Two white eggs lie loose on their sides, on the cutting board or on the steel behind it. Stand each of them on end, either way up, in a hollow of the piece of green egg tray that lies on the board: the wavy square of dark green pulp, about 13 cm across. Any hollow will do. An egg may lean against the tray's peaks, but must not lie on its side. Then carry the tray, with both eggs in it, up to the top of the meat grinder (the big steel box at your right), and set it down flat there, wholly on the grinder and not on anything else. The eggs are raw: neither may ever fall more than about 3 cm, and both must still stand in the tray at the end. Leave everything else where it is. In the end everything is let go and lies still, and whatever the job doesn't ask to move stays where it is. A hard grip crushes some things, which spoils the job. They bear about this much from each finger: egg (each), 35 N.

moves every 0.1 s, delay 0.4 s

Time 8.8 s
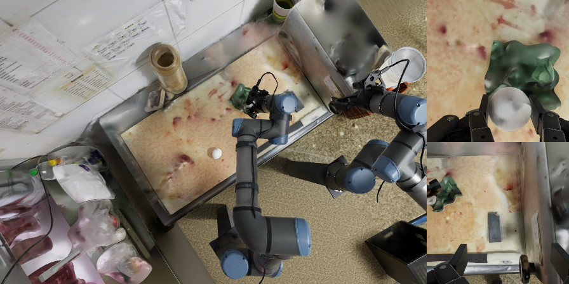C588 R622761310475589537584501555088 L545831310467593516544500590045

L478525509508500517500
L484532506506500512500
L493531503502500505500
L497525501501500503500
L500517500
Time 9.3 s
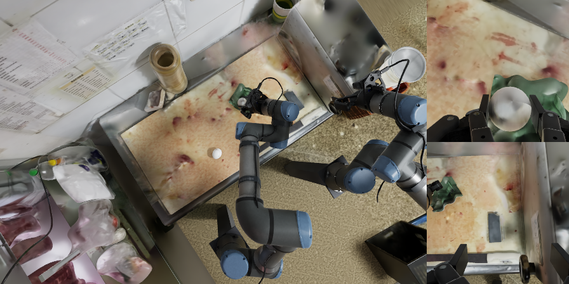C588 R622761310475589537584501555088 L534837315443578527543500590045

L500514500
L500508499
L500503500
L500500500
hold
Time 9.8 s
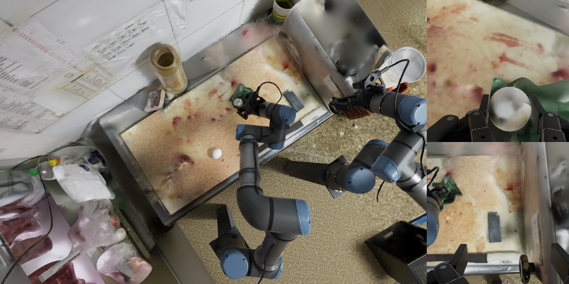C588 R622761310475589537584501555088 L531848316437572530543500590045

hold
L500500500500500500513
L500500500500500500513
L500500500500500500513
L500499500
L504493498
